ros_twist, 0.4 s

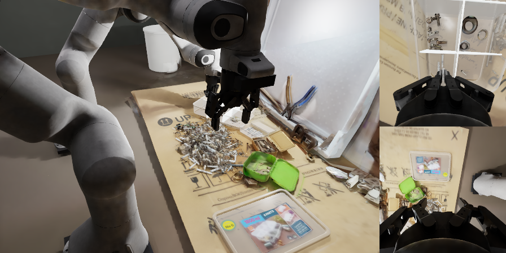R 329 -303 302, -3 1 -100, -100 1 3, 85. L 642 312 37, -1 1 -100, -87 -49 1, 6. Camera -20 -766 647, 38 76 -53, 90 -44 0

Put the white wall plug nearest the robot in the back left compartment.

right_twist: {linear: {x: 0.000, y: 0.000, z: 0.000}, angular: {x: 0.00, y: 0.00, z: 0.00}}
right_gripper: {position: 0.085}
left_twist: {linear: {x: 0.000, y: 0.000, z: -0.001}, angular: {x: 0.00, y: 0.00, z: 0.00}}
left_gripper: {position: 0.000}
